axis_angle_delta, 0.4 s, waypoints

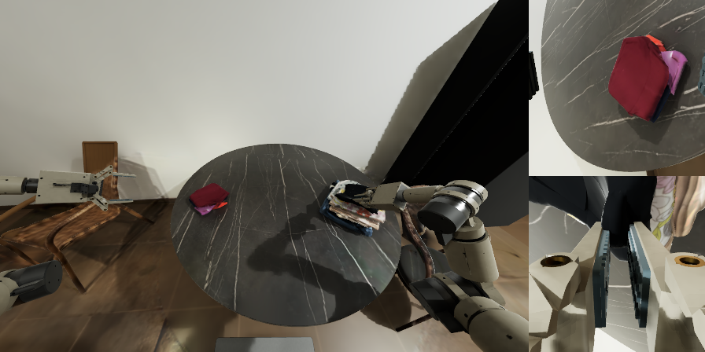R 598 -398 188, 65 12 -75, -67 55 -50, 9. L 542 444 303, 52 -67 -53, -63 12 -77, 76. Base. Camera 167 -1 650, 79 0 -62, 0 -100 0

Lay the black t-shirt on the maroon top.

right position: 3.2 1.5 6.0; rotation: -0.23 -0.74 0.63 25.2; gripper: 0.0
left position: 0.0 0.0 0.0; rotation: -0.42 0.86 0.29 0.1
base: 0.0 0.0 0.0
